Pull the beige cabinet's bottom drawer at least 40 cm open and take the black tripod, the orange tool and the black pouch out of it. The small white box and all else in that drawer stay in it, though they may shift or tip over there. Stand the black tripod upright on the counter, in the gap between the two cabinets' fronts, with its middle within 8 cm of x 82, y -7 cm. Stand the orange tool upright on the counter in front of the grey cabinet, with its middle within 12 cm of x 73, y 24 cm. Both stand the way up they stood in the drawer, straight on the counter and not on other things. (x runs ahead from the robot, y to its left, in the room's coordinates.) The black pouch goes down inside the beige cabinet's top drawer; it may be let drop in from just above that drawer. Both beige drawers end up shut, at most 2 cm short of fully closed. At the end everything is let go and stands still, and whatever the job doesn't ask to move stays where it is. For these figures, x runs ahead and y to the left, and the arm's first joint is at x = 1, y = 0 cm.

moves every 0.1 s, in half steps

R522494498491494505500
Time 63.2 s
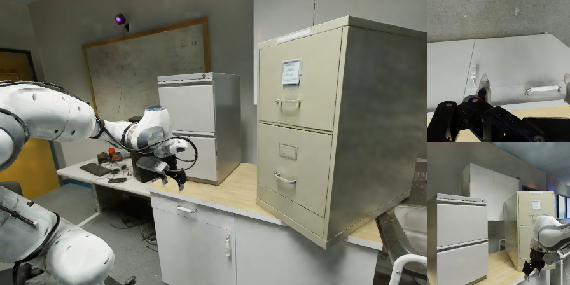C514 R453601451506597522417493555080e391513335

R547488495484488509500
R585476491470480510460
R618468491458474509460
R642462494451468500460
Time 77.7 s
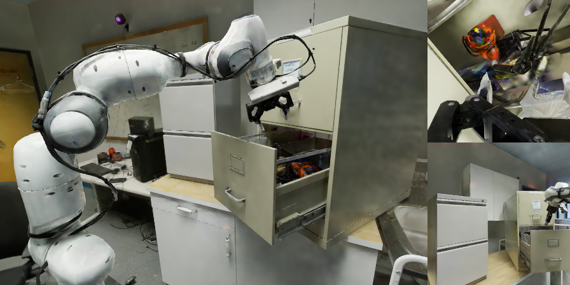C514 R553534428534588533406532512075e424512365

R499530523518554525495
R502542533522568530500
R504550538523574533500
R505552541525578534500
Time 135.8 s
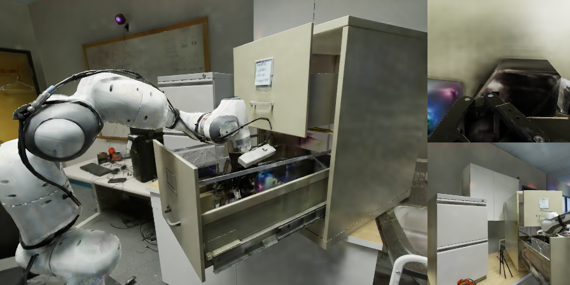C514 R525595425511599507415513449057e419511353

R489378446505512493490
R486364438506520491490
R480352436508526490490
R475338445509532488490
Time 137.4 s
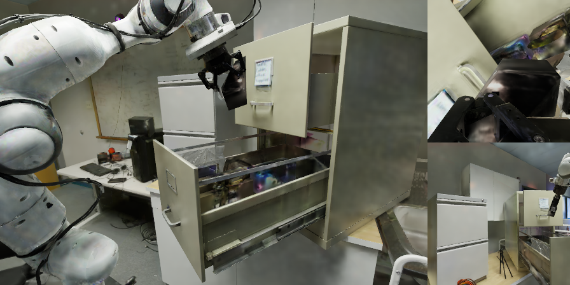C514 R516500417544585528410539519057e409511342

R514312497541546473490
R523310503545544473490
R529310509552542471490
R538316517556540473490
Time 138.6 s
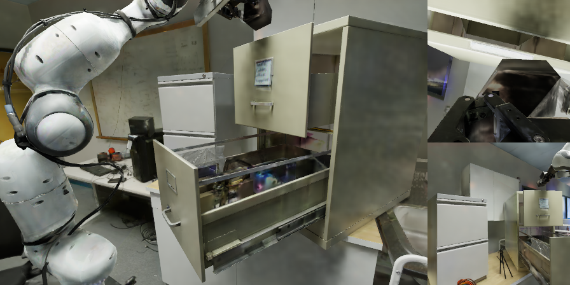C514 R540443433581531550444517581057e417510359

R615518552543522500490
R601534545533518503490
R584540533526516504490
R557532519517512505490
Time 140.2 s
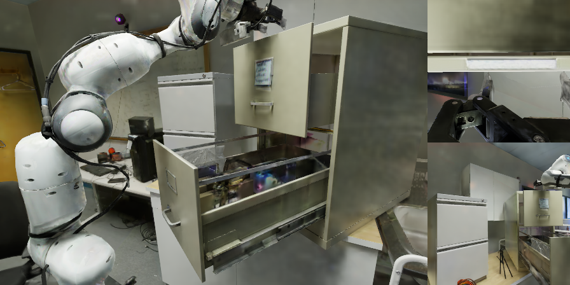C514 R559451442585523547452498588074e423512368

R499504497
R501506498
R501506498
R501506498
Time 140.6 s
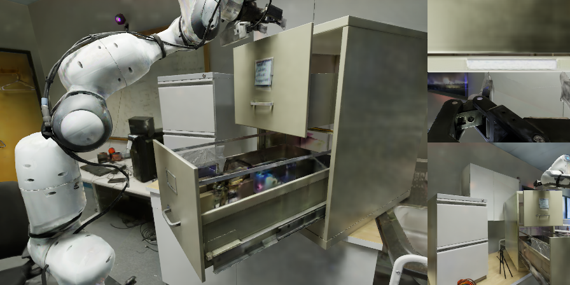C514 R559451442585523546453499588074e423512368

R498504499
hold
hold
hold
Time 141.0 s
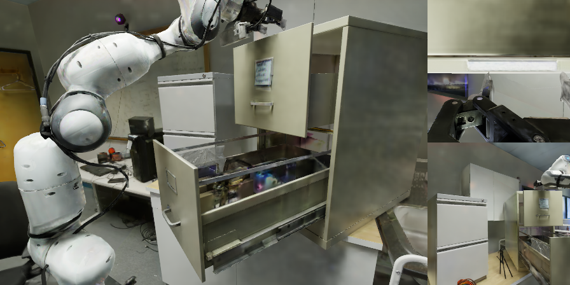C514 R559452442585524546453499588074e423512367

hold
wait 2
R489496496
R477494488
R464492483
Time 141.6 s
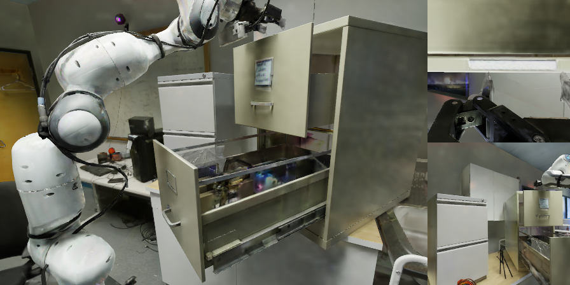C514 R557451441586523546453499588074e422511366

R452492481499498502500
R443496481499496504460
R438500482498496506460
R432508481496496509460
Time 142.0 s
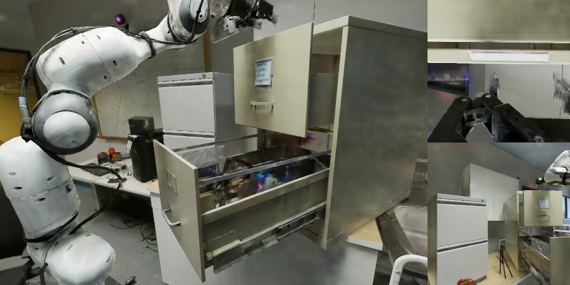C514 R550448438586522546453500588056e417510360

R428514480496496511460
R419520481494496515460
R410524481493494517460
R406540488492494520467
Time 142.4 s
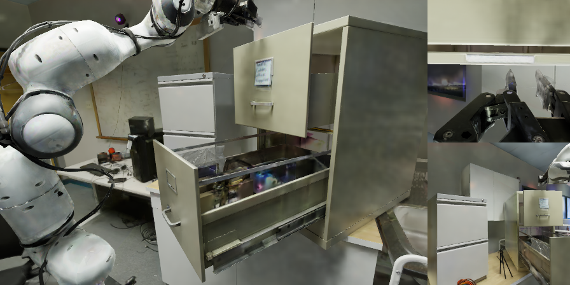C514 R539448437584527547451500587020e411510353

R404556492491494522476
R416588499488494525485
R427614505485494526494
R450636512485494526500
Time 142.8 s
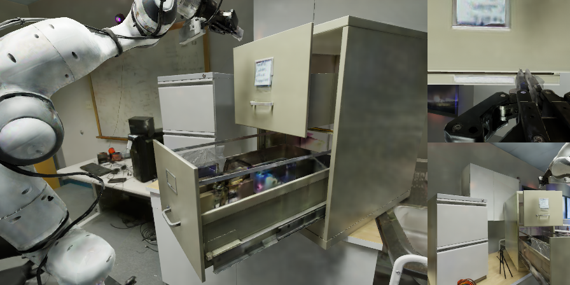C514 R526458438579538548448500585000e405510346

R465648516485494526500
R491642522488496523500
R511630526489498522500
R528596526491498516500
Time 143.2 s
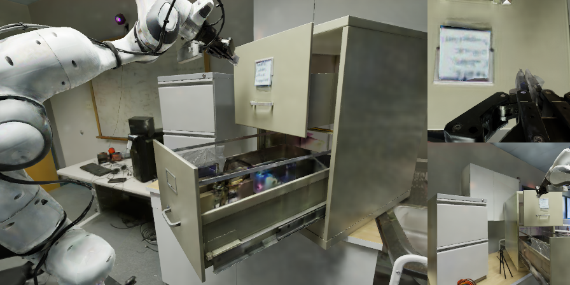C514 R523478443573549547445501584000e403511343

R539564526496498511500
R546532525499500508500
R551514525502500505500
R549502522
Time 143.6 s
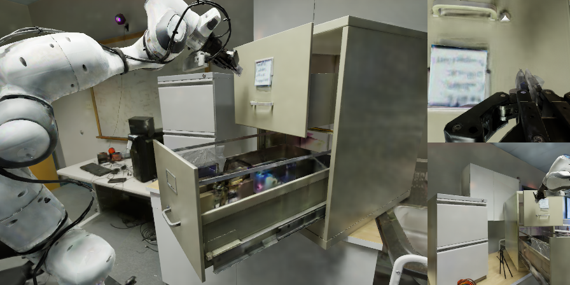C514 R527485446572552546446501584000e405510345

R548492521
R546488520
R544486520
R546486520
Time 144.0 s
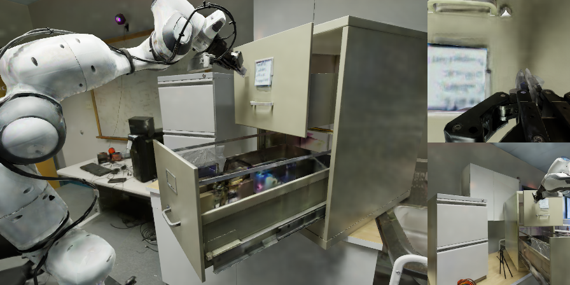C514 R531486448572553546447499585000e407510348

R546488520
R549488522
R551488523
R566488533
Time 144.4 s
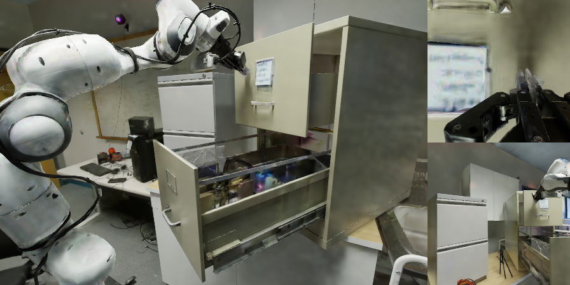C514 R533486449571553547446498584000e409510351

R584488542
R608488554
R624488562
R630488567496500494500
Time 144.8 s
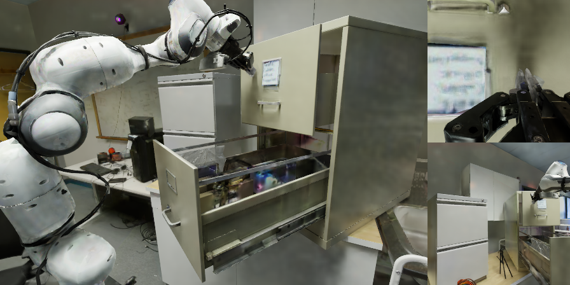C514 R541486454569553549445495583000e414510358

R630488567494500493500
R616488559494500493500
R600488551494502493500
R582488542492502493500
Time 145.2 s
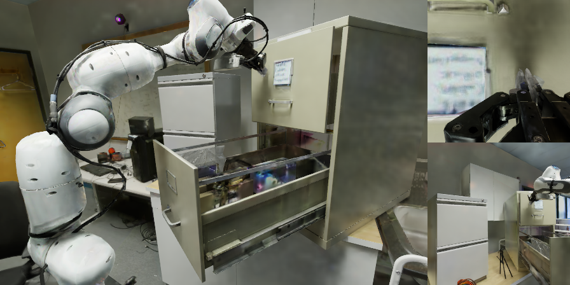C514 R553486460569553549445495583000e423512371

R568488534492500493500
R561488531494500493500
R556488527494498493500
R554488526497498492500
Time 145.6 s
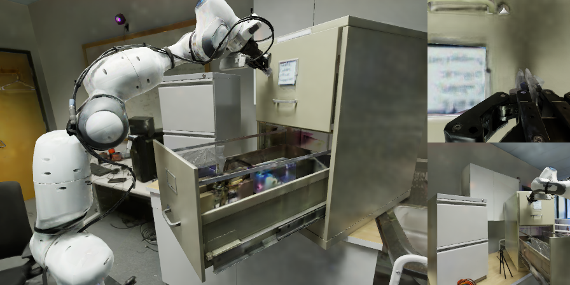C514 R558486463569554548446496584000e428515377

R554488526495498491500
R556488527495498491500
R556488527495498491500
R549488524496498490500
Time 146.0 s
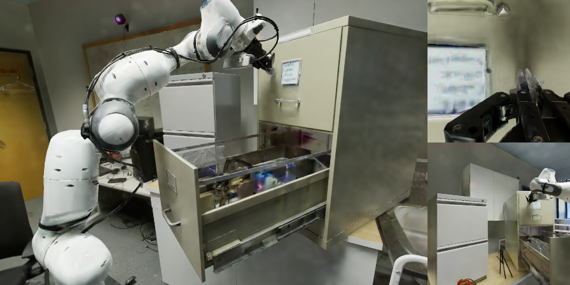C514 R561486464568555548446495584000e433518381

R541488521496498490500
R536490517496498488500
R536490517498498488500
R536490517498498488500
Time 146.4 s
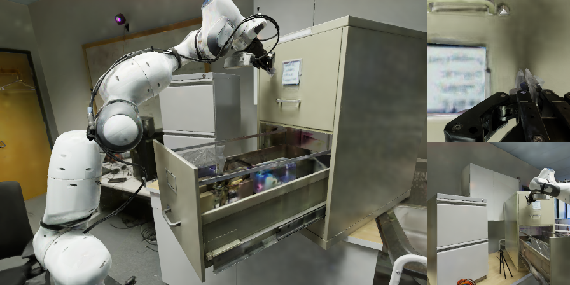C514 R561486465568556547446496584000e435519383

R536490517498498488500
R536490517498498488500
R536490517499498487500
R536490517499498487500
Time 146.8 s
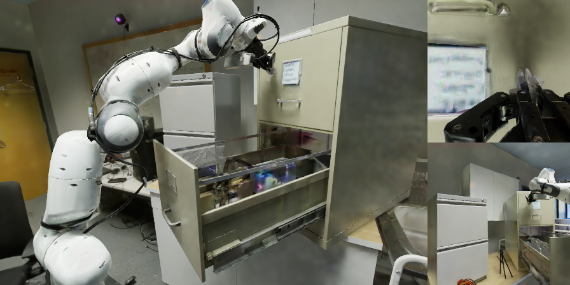C514 R561486465568556547446496584000e435519383

R536490517499498487500
R519488507497498492500
R500484496493496497500
R474484479488496504500
R447488466485496511500
R414494451481494516500
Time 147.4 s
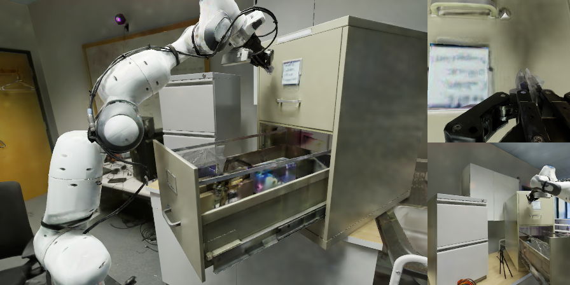C514 R558484461567560545446497584000e434519382

R389500438479494520500
R362508430480496524500
R345520425481496527500
R333534422484498528500
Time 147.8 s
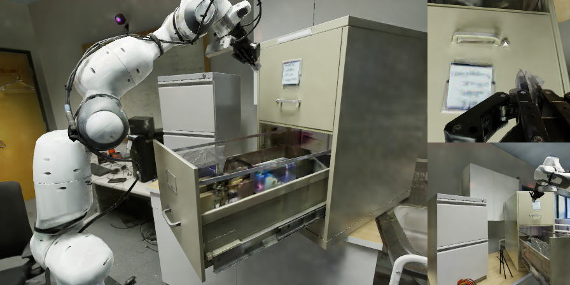C514 R541483451561569538447501585000e426514375

R328546423487498527500
R324558423488498525500
R322566422490498524500
R323574421491500522500
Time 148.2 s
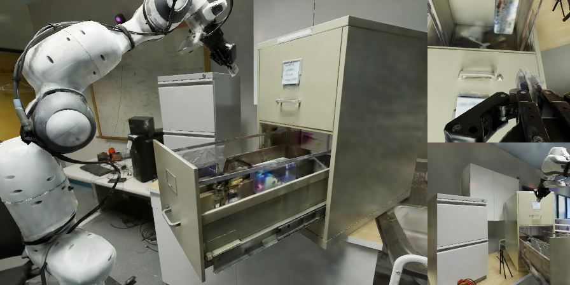C514 R518487441555577533448501585000e412510358

R324578417492502520500
R326584413493502519500
R329588410493504519500
R334594408493504517500
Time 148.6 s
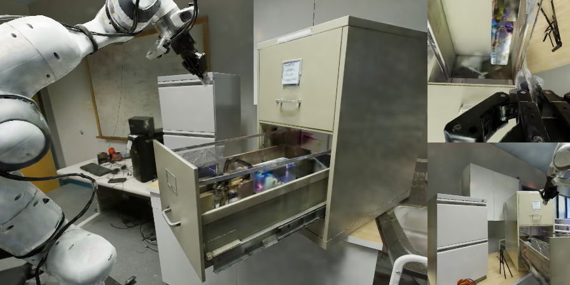C514 R493495430549582529449500586000e400512339

R340598406491506516500
R348606407492506514500
R355612405492506514500
R363620406495506513500
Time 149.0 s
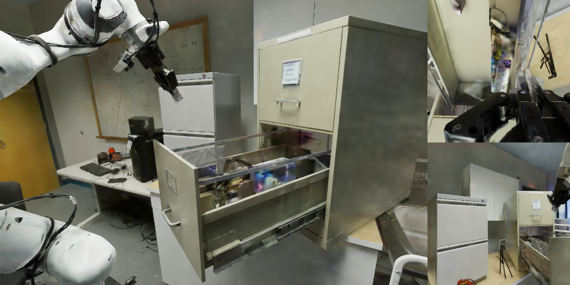C514 R469508418545586525450501587000e388520322

R369628409495506513500
R375634413497504514500
R377638419498504516500
R398632431499502514500
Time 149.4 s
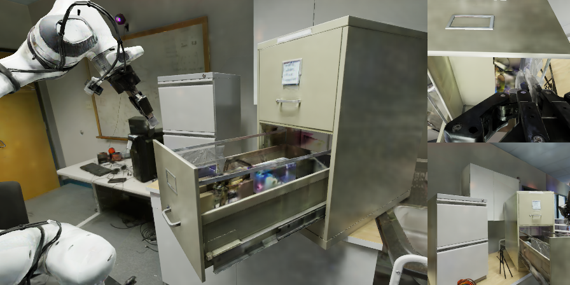C514 R451526407542588520452502588000e379532308

R415624442500502515500
R454608469501502513500
R485598490501500513500
R512574513502500512500
